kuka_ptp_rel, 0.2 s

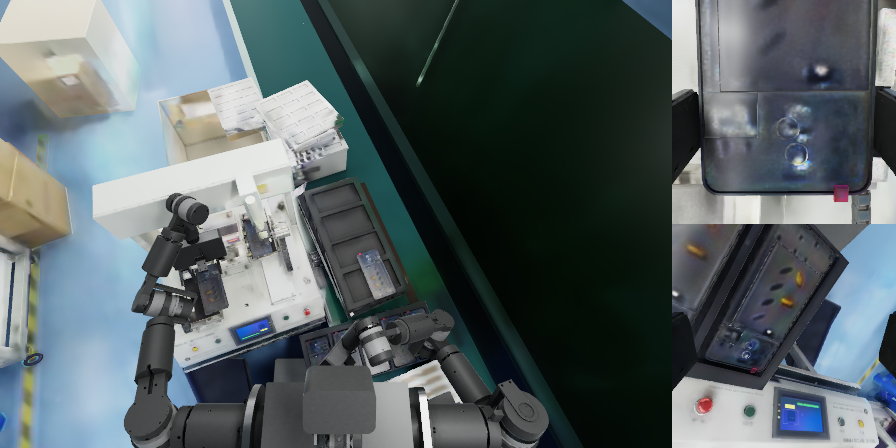R joints 154 -109 20 100 72 -101 60, 162 11 167, -18 28 -94, -74 60 32, 86. L joints -154 -73 129 -63 -58 128 124, 422 423 221, -33 -2 -94, -38 92 11, 75. Camera 60 12 1284, 46 -1 -89, 0 -100 1

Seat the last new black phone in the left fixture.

L: PTP_REL {A1 -1.47, A2 2.05, A3 -1.97, A4 2.16, A5 0.25, A6 0.54, A7 5.92}
L: GRIP(33.4)
